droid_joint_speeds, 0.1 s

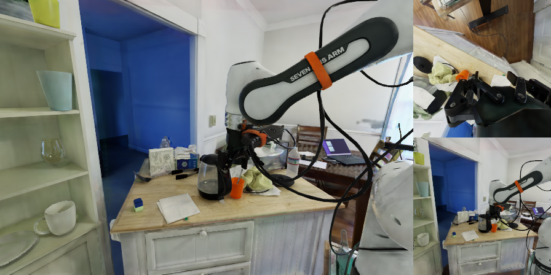R joints -10 -33 7 -153 -8 127 20, 385 -51 234, 9 -18 -98, 32 94 -14, 81. Camera 155 465 479, 55 -81 -22, -82 -57 2

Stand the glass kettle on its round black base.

[-0.12, 0.18, -0.15, 0.09, 0.00, 0.32, -0.05, 0.14]
